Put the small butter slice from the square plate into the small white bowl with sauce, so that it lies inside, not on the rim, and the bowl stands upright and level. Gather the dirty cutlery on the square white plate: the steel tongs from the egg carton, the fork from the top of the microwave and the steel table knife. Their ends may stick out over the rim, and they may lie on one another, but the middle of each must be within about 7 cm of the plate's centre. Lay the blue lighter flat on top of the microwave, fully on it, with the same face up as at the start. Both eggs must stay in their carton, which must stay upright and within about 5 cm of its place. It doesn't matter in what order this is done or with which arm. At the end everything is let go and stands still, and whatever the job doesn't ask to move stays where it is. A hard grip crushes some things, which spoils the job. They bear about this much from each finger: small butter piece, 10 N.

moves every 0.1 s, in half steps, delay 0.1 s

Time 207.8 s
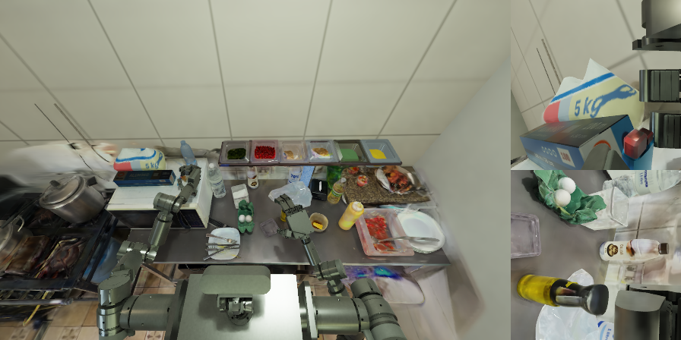C550 R531729370456578545480540411122e593760258 L389723434402509516516491598022e374729328

L506506500501500491500
L506506500499500492500
L508508499500500494500
L504504500
L502504499500500496500
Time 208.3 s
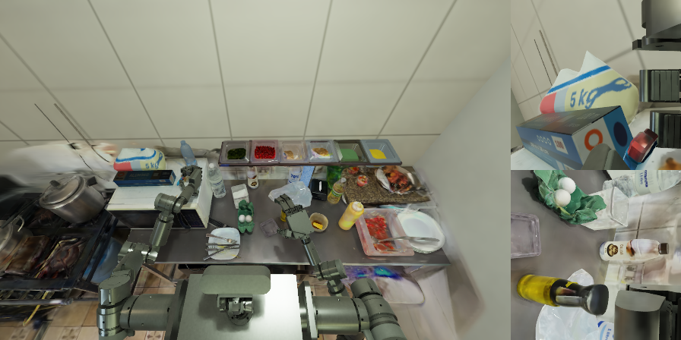C550 R531729370456578545480540411122e593760258 L391725434402514516515490598022e375730327

L504506499499500492500
L504506500499500492500
L503504501500500494500
L504504500500500494500
L504504499
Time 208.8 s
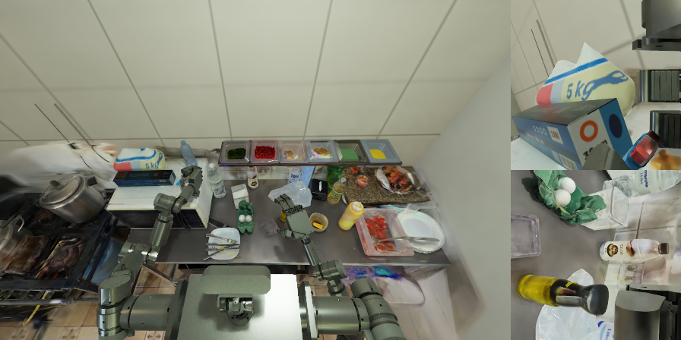C550 R531729370456578545480540411122e593760258 L392726434403520516514490598022e375731327

L504504499500500496500
L502504499
L503504501500500496500
L503504501499500492500
L502504499499500492500
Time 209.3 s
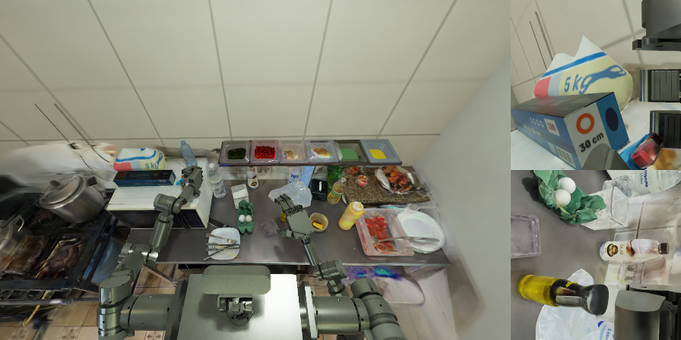C550 R531729370456578545480540411122e593760258 L392727434404524516514489599022e375731327

L502504499500500494500
L504504500500500494500
L503504501500500494500
L502504499500500496500
hold
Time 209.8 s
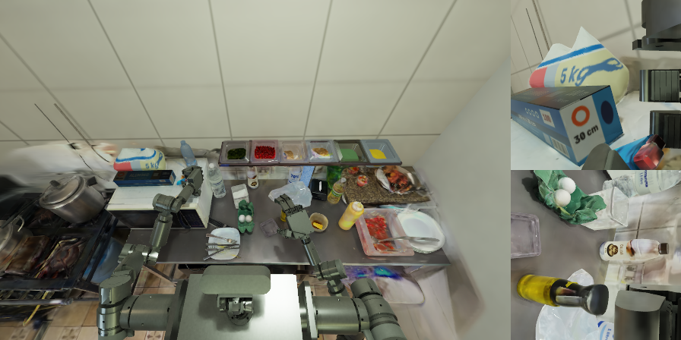C550 R531729370456578545480540411122e593760258 L393728434406530516513489599022e376732327

hold
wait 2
L502506499498500490500
L504510500500500483500
L503506501499500487500
L502508499500500489500
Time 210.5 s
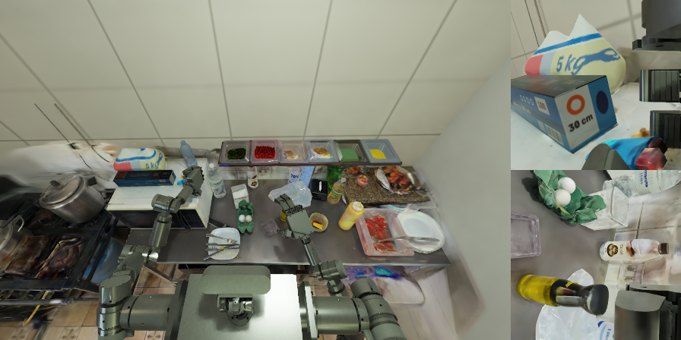C550 R531729370456578545480540411122e593760258 L394730434409537516512488599022e375733326

L502508499499500487500
L502508499499500487500
L502508499499500487500
L502510499499500487500
L501506502500500489500
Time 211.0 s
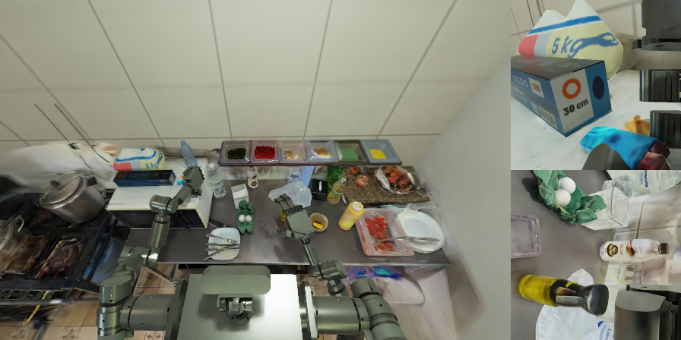C550 R531729370456578545480540411122e593760258 L395732434414548515511487599022e375734325

L500506500499500492500
L500504500499500492500
L500504500501500491500
L502504499502500493500
L502506499500500494500
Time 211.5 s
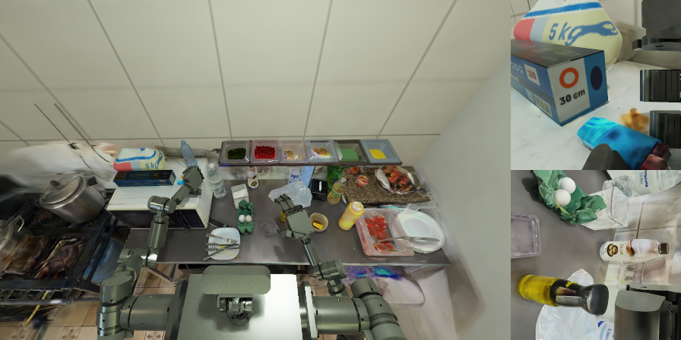C550 R531729370456578545480540411122e593760258 L395733434418555516510486599022e374734324

L500506500499500492500
hold
hold
hold
L500498500500500500515
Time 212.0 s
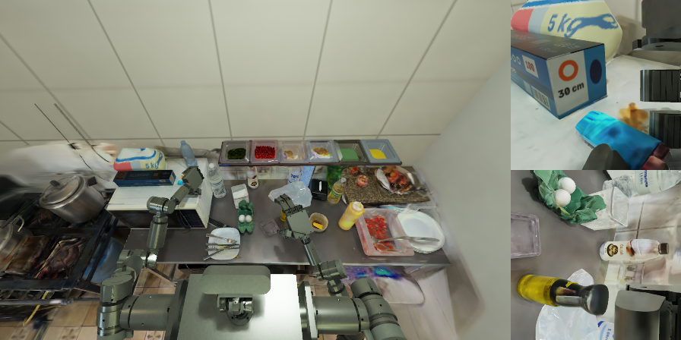C550 R531729370456578545480540411122e593760258 L395734434420558516509486599022e374735324

L500496500500500500515
L500496500500500500516
L500494500500500500511
L500494500500500500505
L500494500
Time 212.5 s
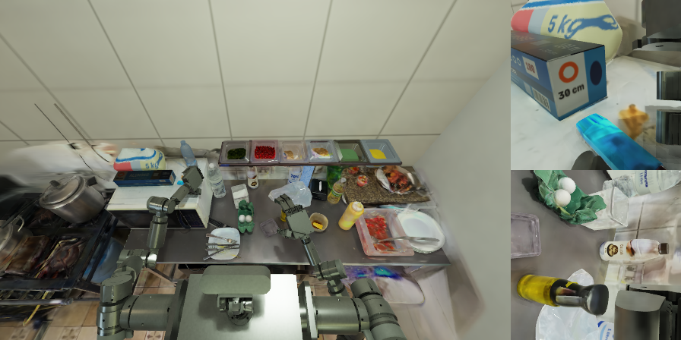C550 R531729370456578545480540411122e593760258 L395733434420559515509486599043e374735324

hold
hold
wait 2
L500490500
L500476500
L493460492500500496500
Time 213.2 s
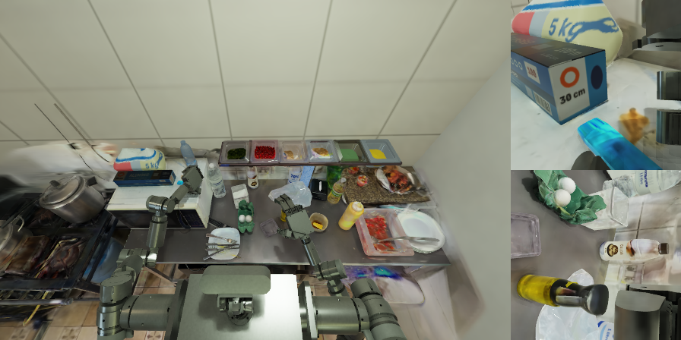C550 R531729370456578545480540411122e593760258 L395731434420558515509486599043e373734324

L485450482500500489500
L467444465500500478500
L453444450499500470500
L447446446499500470500
L448450443499500470500
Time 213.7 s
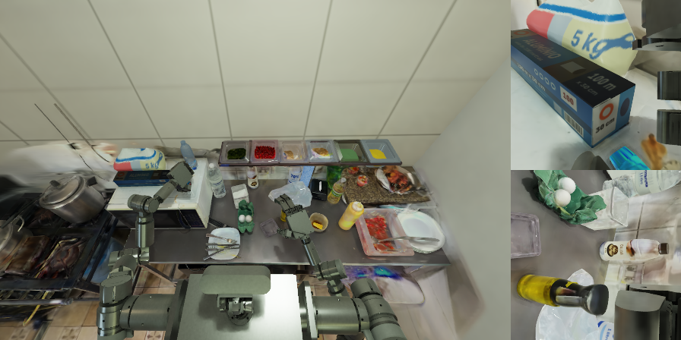C550 R531729370456578545480540411122e593760258 L387717425433573515506485599044e365730325

L457458456500500477500
L469470469500500483500
L485486484501500491500
L495496498
L500500500
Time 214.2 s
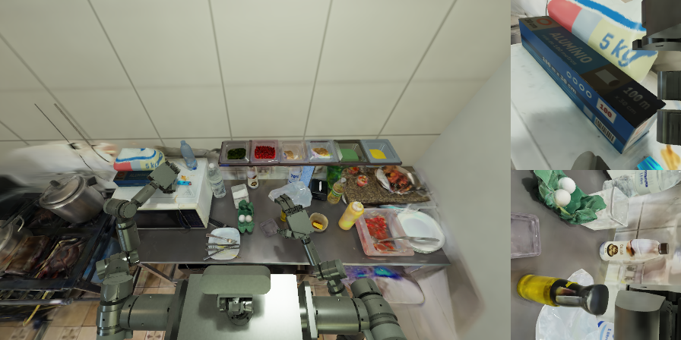C550 R531729370456578545480540411122e593760258 L379708417446583515503484599044e355729322

hold
hold
hold
hold
hold
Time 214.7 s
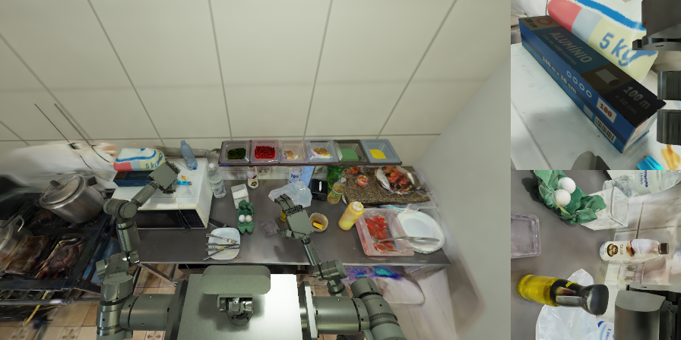C550 R531729370456578545480540411122e593760258 L379709417446583515503484599044e355729322

hold
hold
hold
hold
hold
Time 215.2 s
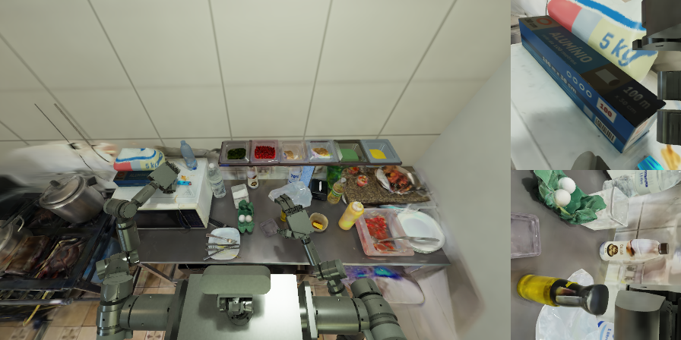C550 R531729370456578545480540411122e593760258 L379708417446583515503484599044e355729322

hold
hold
